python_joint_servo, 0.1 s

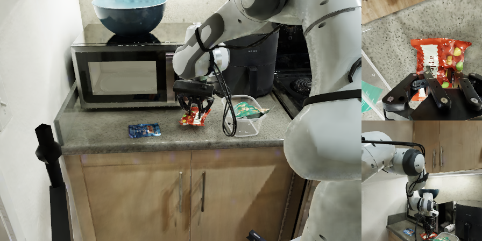R joints -18 46 14 -93 -15 141 45, 691 -72 35, 3 0 -100, 65 76 2, 34. Camera -245 430 651, 78 -37 -51, -43 -90 0
arm.servo_j([-0.311, 0.801, 0.236, -1.631, -0.264, 2.454, 0.780])
arm.gripper.move(0.034)

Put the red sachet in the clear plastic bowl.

arm.servo_j([-0.334, 0.649, 0.266, -1.712, -0.219, 2.362, 0.761])
arm.gripper.move(0.000)
